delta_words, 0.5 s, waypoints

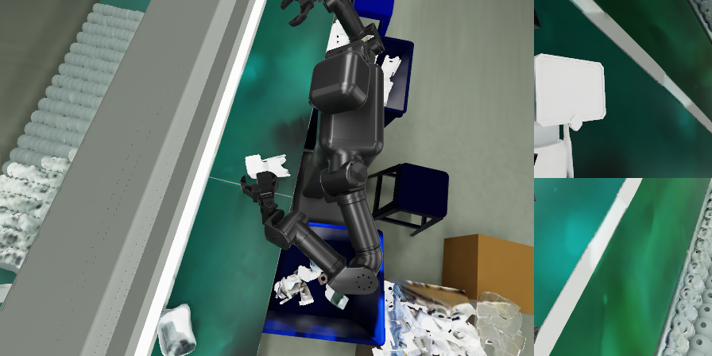R 74 988 1068, -77 58 -27, -34 -2 94, 94. L -44 1068 349, -23 56 80, 97 10 20, 94. Camera 1602, 0 96 30, 100 0 0

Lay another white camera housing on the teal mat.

L right 15 down 78 near 156 tipnear 13 ccw 13 tipright 9 close 1
